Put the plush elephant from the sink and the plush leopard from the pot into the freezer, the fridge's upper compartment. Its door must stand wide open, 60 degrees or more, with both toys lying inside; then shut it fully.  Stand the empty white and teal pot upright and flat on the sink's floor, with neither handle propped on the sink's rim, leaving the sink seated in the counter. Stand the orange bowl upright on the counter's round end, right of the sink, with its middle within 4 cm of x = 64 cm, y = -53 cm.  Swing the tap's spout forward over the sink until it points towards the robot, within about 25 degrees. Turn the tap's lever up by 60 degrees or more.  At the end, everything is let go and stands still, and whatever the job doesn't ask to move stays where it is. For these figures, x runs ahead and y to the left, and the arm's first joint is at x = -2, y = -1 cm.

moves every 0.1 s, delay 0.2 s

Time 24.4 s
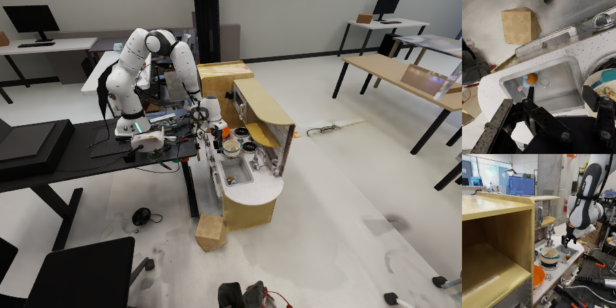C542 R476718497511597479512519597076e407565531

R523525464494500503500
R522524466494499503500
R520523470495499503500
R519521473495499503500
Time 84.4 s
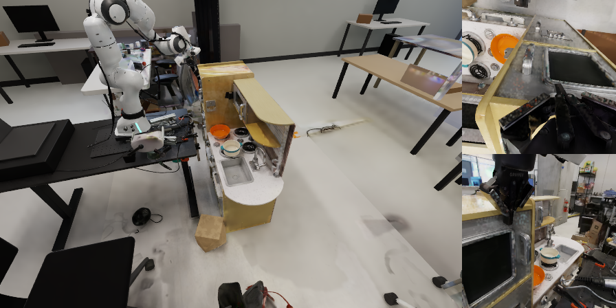C542 R433647616525597504461506592000e350529533

R482519468504505504500
R486525464503506504500
R488521470503505503500
R489522469502505503500
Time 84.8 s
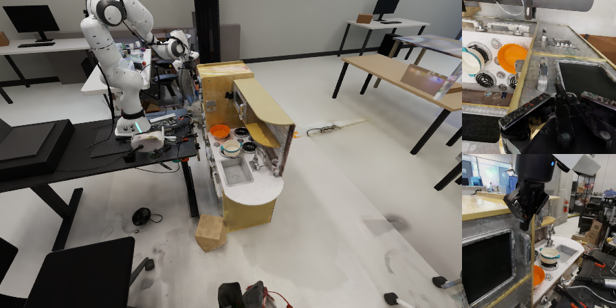C542 R431653605523597504465504594000e349529528

R491523468502505503500
R492526464502505503500
R493521471502504503500
R496523470501505503500
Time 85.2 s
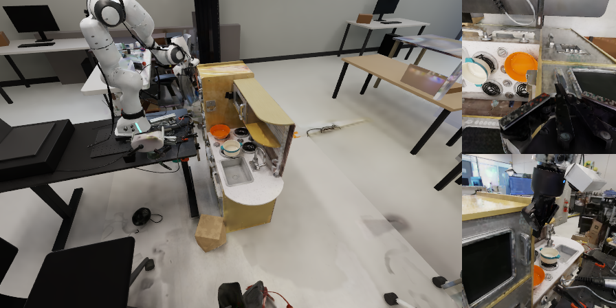C542 R431659597521598504469503595000e350529527

R499524469500506502500
R502527464499507502500
R501523471499505502500
R504522470499506502514
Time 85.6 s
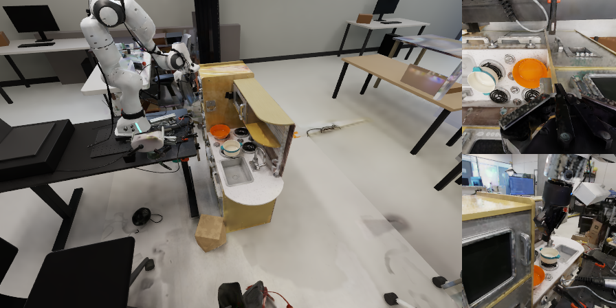C542 R432665587520598502474503597000e351529528

R507522469499507501506
R510524464499509501500
R507520471499507501494
R509520470498508501500
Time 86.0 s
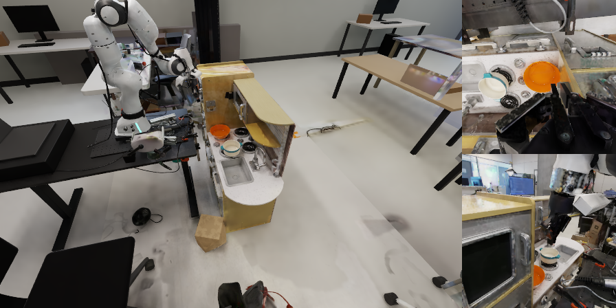C542 R437672576519598498482505598006e354530532

R512519470498509501500
R517520466498511501500
R516516473499509500514
R519517473499510500508
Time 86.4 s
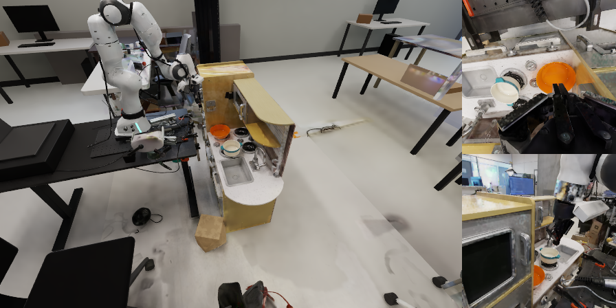C542 R440677568518598495489507599005e358531536

R520518472499511501505
R523519468499512501500
R520516474499509501500
R521517474499509501505
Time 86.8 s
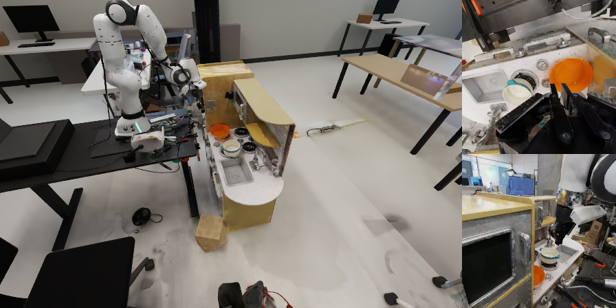C542 R446681558517598493499508600014e363533542

R522518474500510501500
R524519471500511501500
R520516477500509501500
R521517476501509501500
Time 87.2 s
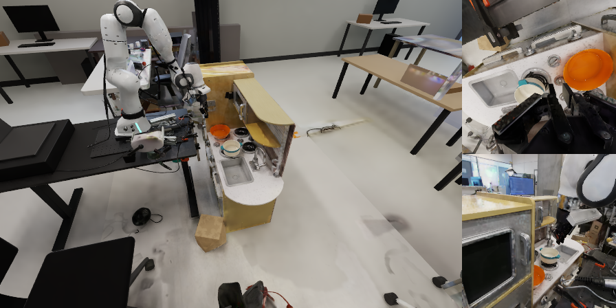C542 R453686549516598490509509599018e370536547

R522518476502510502500
R525519473503511502500
R520516478503509502500
R521517478503509502508
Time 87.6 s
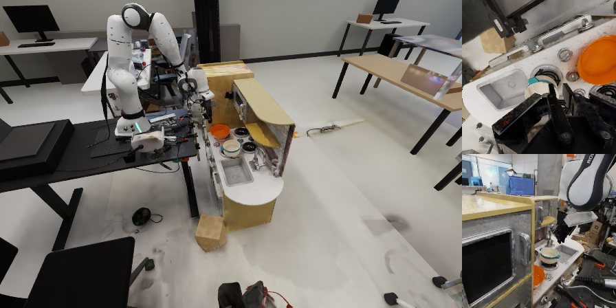C542 R459690540514598489518508598018e378540548

R522518478504510503508
R524520476505511504505
R519516481504509504500
R519518480505509505500
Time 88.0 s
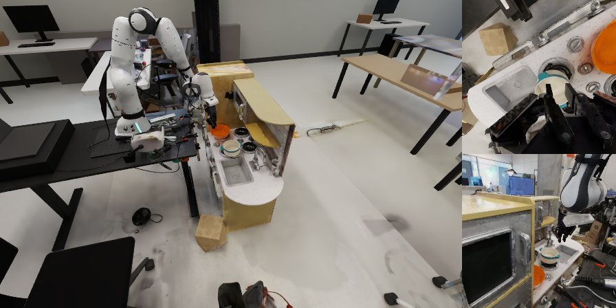C542 R468695530513599490528506596026e387545545

R520518481506509505500e525518480
R522520479507510505500
R517515485506508505500
R516515486506507505506
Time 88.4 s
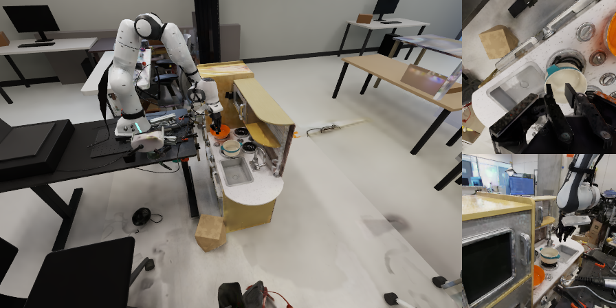C542 R474700521510599493535504593026e394550540

R514513492507506505506
R514512495507506504500
R511510497506505504500
R509509499506504504500
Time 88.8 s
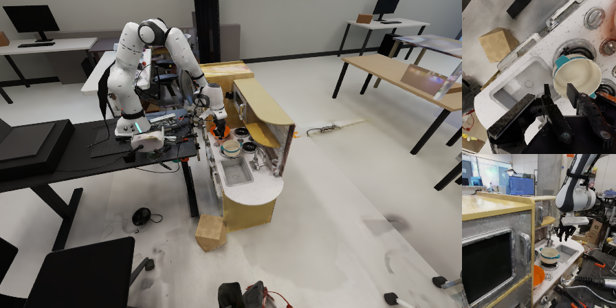C542 R478703515507600495540501592032e398554536

R507508501506504504500
R505507503506503504500
R504505503506503503500
R504505504505503503500
